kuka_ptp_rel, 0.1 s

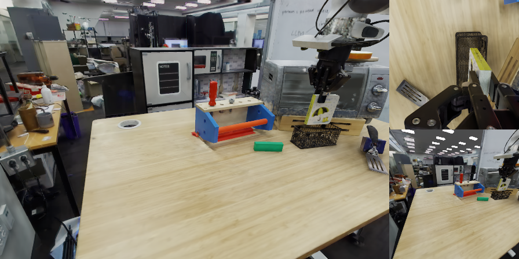R joints -22 -4 20 -117 1 115 106, 544 -15 168, 2 0 -100, 94 -34 2, 14. Camera 246 628 336, 76 -47 -44, -52 -86 2

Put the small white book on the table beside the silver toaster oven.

GRIP(0.3)
